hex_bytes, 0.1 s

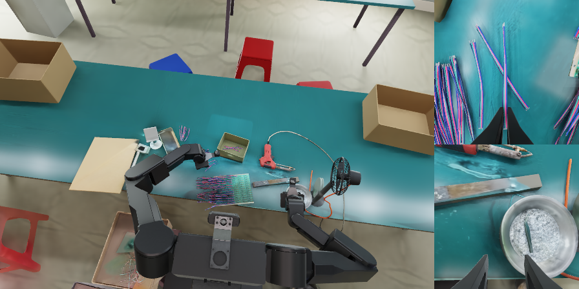R 379 1166 416, 17 82 55, 99 -14 -9, 35. L -39 1245 613, 21 98 4, 22 -1 -98, 4. Camera 1269, 2 86 52, 100 -2 0

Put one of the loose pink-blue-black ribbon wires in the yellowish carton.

800800800800800800A597F78098107F88007F6FFF
